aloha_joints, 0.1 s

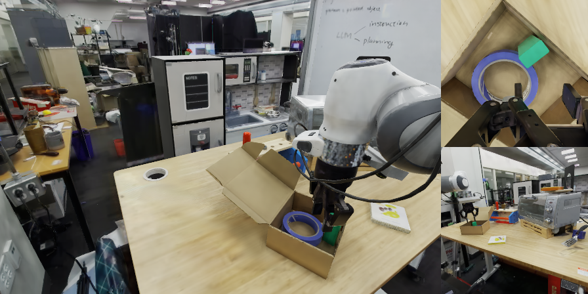R joints 18 10 7 -131 -4 142 -33, 475 227 94, 0 -3 -100, -88 48 -1, 46. Camera 266 634 475, 76 -47 -44, -52 -85 0
[0.323, 0.183, 0.130, -2.290, -0.076, 2.481, -0.582, 0.55]

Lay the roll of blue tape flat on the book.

[0.318, 0.251, 0.138, -2.262, -0.059, 2.537, -0.610, 0.55]
